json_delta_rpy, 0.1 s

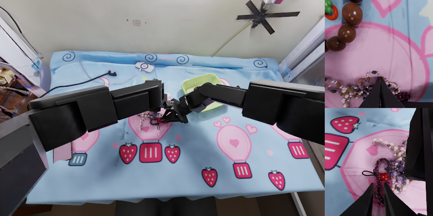R 486 14 21, -18 75 -64, 97 25 1, 16. L 537 54 12, 1 -1 -100, 0 -100 1, 0. Base. Camera 220 25 599, 49 0 -87, 0 -100 0

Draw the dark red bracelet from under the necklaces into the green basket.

{"right": {"position": {"x": 0.4, "y": 0.8, "z": -0.6}, "rotation": {"roll": 0.1, "pitch": -0.1, "yaw": 0.0}}}
